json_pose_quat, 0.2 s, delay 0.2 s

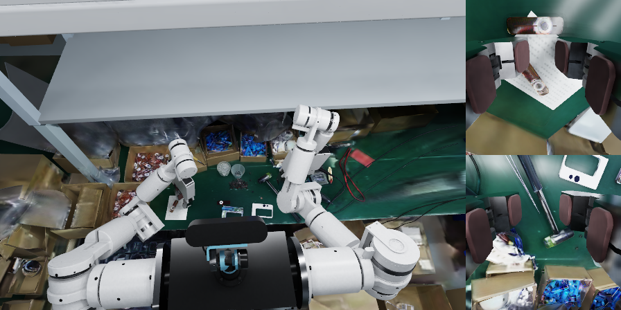R 413 -268 138, -2 18 -98, -10 98 18, 57. L 413 222 19, -6 13 -99, -85 -53 -2, 41. Camera -101 -11 1277, 52 -2 -86, -6 -100 -2
{"right": {"position": [0.413, -0.268, 0.138], "rotation": [0.007, 0.053, -0.994, -0.091], "gripper": 0.057}, "left": {"position": [0.413, 0.222, 0.019], "rotation": [0.041, -0.874, 0.481, 0.057], "gripper": 0.041}}

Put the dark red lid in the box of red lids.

{"right": {"position": [0.414, -0.268, 0.138]}, "left": {"position": [0.421, 0.218, 0.023], "rotation": [0.026, -0.876, 0.481, 0.037], "gripper": 0.070}}
